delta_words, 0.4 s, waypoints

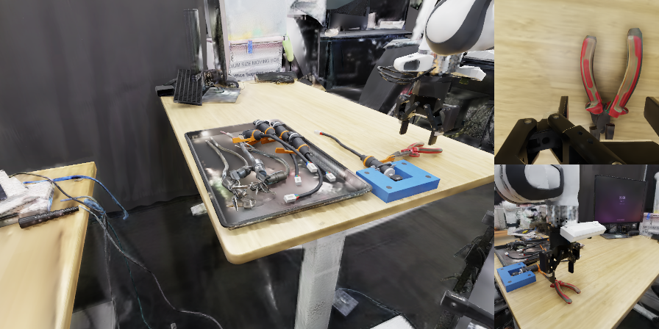R 438 299 671, 0 100 0, 46 -1 -89, 77. Camera 346, -1 48 88, 100 3 0

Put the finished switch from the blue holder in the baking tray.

R left 38 up 19 near 27 tipnear 3 ccw 25 tipleft 3 close 25
